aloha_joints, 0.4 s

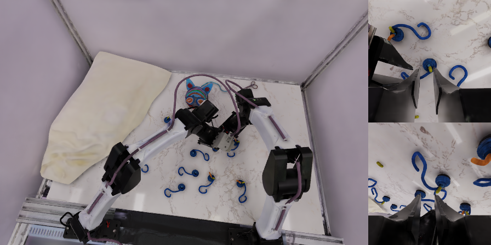R joints 8 122 98 -62 -15 51, 386 -173 69, 3 29 -96, -65 -72 -24, 20. L joints -45 140 127 -50 39 68, 342 -154 85, -21 -70 -68, -87 45 -20, 20. Camera 54 -30 864, 44 2 -90, 6 -100 1
[-0.790, 2.450, 2.222, -0.869, 0.687, 1.186, 0.23, 0.134, 2.122, 1.702, -1.081, -0.270, 0.883, 0.24]

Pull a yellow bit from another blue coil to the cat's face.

[-0.785, 2.487, 2.200, -0.835, 0.715, 1.203, 0.23, 0.144, 2.151, 1.687, -1.029, -0.276, 0.881, 0.25]
